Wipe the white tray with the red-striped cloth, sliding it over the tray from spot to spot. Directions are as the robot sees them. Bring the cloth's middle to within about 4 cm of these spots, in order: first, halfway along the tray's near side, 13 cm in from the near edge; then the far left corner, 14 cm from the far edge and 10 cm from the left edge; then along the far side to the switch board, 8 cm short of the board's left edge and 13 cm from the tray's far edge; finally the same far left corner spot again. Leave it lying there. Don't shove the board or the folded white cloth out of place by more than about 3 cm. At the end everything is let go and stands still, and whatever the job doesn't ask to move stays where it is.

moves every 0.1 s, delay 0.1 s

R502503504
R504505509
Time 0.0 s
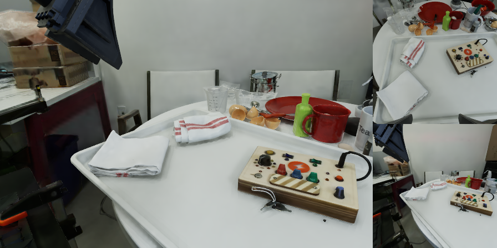C523 R474514343558565549564501424073

R509514521500502501500
R514523533499503502500
R520534545498506503500
R525538550499508502500
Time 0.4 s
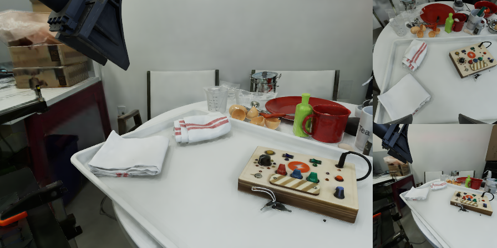C523 R476519351556567549565501424073

R528536553500509501500
R530533554501510500500
R530531555502511499500
R529532555502510499500
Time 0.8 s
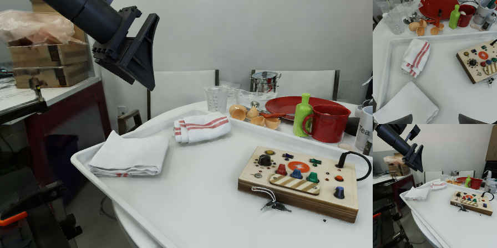C523 R484531368558569544561500420073

R527535553501510500500
R527537553501510500500
R526539552500510501500
R524540551500510501500
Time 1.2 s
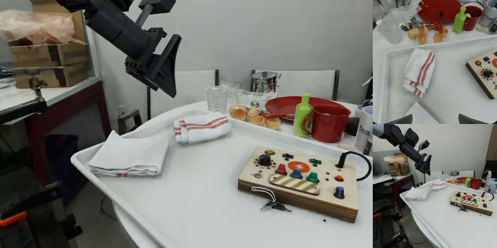C523 R492540385561568541555501416073

R523542551499510502500
R522544549498509502500
R518545543497509503500
R513548533494508504500
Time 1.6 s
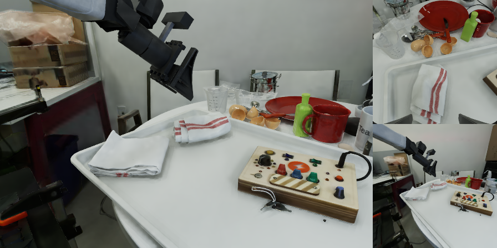C523 R502547405565564540549504413073

R506544519493507505500
R500541508492506506500
R495535497491504506500
R494530493492503505500
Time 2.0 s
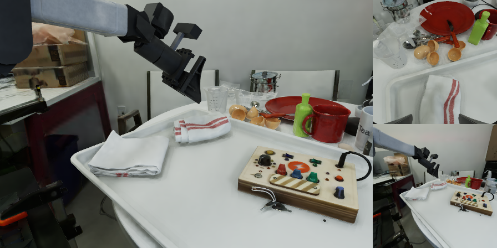C523 R506552413566565537545505411073

R492529491492502505500
R492528491493502505500
R493528492493502505500
R493528492493502505500
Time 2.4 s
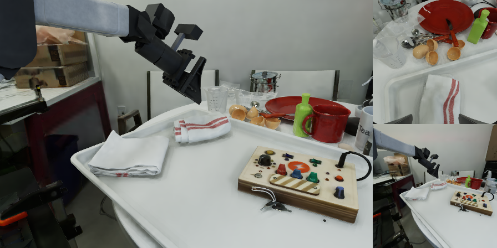C523 R505552413566565536545504411073

R493526493493501504500
R494520495495501503500
R497509498
hold
